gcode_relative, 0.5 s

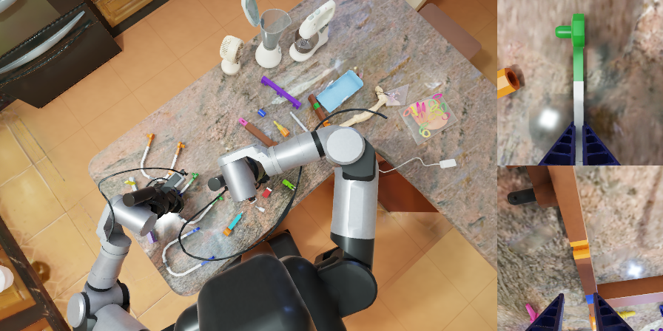R 354 -199 66, 12 -31 -94, 96 27 3, 27. L 385 115 16, 16 -35 -92, -91 -40 0, 8. Camera 223 -84 960, 15 -7 -99, -43 -90 0

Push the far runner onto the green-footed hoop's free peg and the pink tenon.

T1 G91 G1 X-2.4 Y-22.8 Z-0.1 A4.0 B-3.7 C-20.7 S27.8
T2 G91 G1 X0.0 Y0.0 Z0.0 A0.0 B0.0 C0.0 S0.0
